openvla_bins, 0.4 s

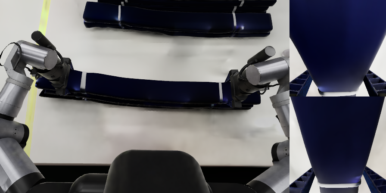R 373 -16 903, -1 22 97, -1 97 -22, 96. L -339 -68 917, 1 24 97, 9 -97 24, 96. Camera 1003, 0 -24 -97

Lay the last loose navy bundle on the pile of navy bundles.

128 129 134 128 128 128 134 128 128 134 129 127 128 136
